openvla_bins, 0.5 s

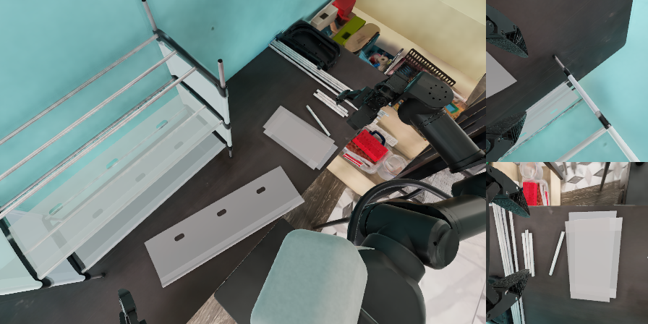R 397 -188 956, -10 8 99, -75 -66 -2, 92. L -359 401 723, -64 -40 66, 16 -90 -39, 92. Camera 996, 0 -34 -94

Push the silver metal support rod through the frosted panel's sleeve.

141 120 136 125 125 80 220 143 117 136 117 158 110 229
